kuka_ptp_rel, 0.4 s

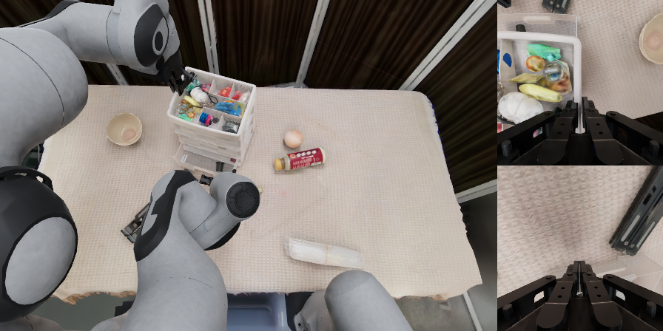R joints 113 34 -61 -143 114 164 107, 387 43 57, 39 24 -89, 27 90 36, 1. L joints -6 17 -5 -105 1 121 145, 617 136 223, -1 0 -100, 36 93 -1, 5. Camera 133 -35 842, 36 -2 -93, -5 -100 1

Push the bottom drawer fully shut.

R: PTP_REL {A1 -2.64, A2 4.05, A3 -0.20, A4 2.52, A5 2.86, A6 -1.00, A7 -2.91}
R: GRIP(0.1)
L: GRIP(0.1)
